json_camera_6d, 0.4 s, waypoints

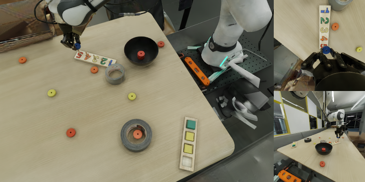R -294 -222 909, 0 48 88, -32 83 -45, 36. Camera 795, 0 -46 -89
{"arm": {"position": [-0.294, -0.222, 0.909], "rotation": [0.947, 0.282, -0.156, -0.322, 0.833, -0.449], "gripper": 0.036}}

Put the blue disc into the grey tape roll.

{"arm": {"position": [-0.204, -0.126, 0.821], "rotation": [0.948, 0.279, -0.154, -0.319, 0.846, -0.427], "gripper": 0.000}}
